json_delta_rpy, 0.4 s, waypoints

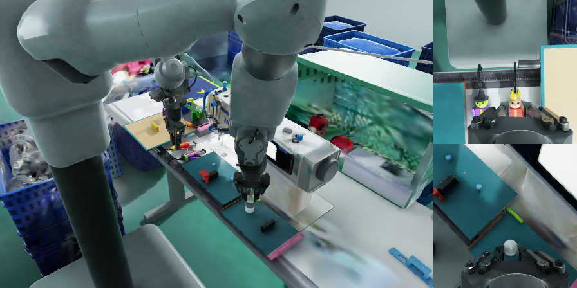R 347 -301 60, 19 17 -97, 71 -70 2, 21. L 338 86 26, -3 0 -100, 3 100 0, 21. Camera -124 -763 711, 50 65 -58, 80 -61 0

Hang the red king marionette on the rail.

{"right": {"position": {"x": -0.8, "y": 4.8, "z": 19.9}, "rotation": {"roll": 1.1, "pitch": 0.3, "yaw": 0.1}, "grip": 0.16}, "left": {"position": {"x": 1.2, "y": -4.7, "z": 40.4}, "rotation": {"roll": 0.2, "pitch": -0.4, "yaw": 0.7}, "grip": 0.16}}
